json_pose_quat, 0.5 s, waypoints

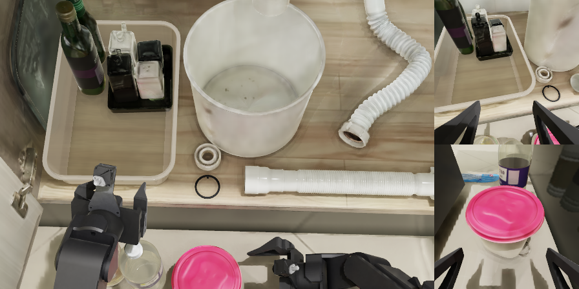R 339 -40 113, 1 92 -40, 100 -1 0, 99. L 433 181 354, 85 -14 -51, -17 -99 0, 61. Camera 107 22 1234, 42 1 -91, 3 -100 0
{"right": {"position": [0.339, -0.040, 0.113], "rotation": [0.384, -0.593, -0.590, -0.390], "gripper": 0.099}, "left": {"position": [0.433, 0.181, 0.354], "rotation": [0.042, 0.866, -0.073, 0.493], "gripper": 0.061}}

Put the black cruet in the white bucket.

{"left": {"position": [0.516, 0.192, 0.393], "rotation": [0.005, 0.893, 0.000, 0.450], "gripper": 0.062}}
